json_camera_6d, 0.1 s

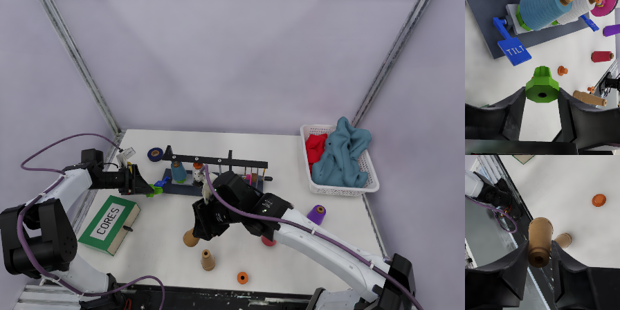R -89 203 637, -76 26 59, 53 -27 81, 32. L -305 125 833, 74 6 67, 67 -16 -73, 47. Camera 849, 0 -63 -77
{"right": {"position": [-0.089, 0.203, 0.637], "rotation": [-0.370, -0.927, -0.063, 0.529, -0.267, 0.805], "gripper": 0.032}, "left": {"position": [-0.305, 0.125, 0.833], "rotation": [-0.061, -0.986, 0.155, 0.670, -0.155, -0.726], "gripper": 0.047}}

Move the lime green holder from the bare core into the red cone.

{"right": {"position": [-0.080, 0.221, 0.638], "rotation": [-0.578, -0.813, -0.068, 0.562, -0.457, 0.690], "gripper": 0.000}, "left": {"position": [-0.305, 0.128, 0.832], "rotation": [-0.078, -0.981, 0.177, 0.648, -0.185, -0.739], "gripper": 0.004}}
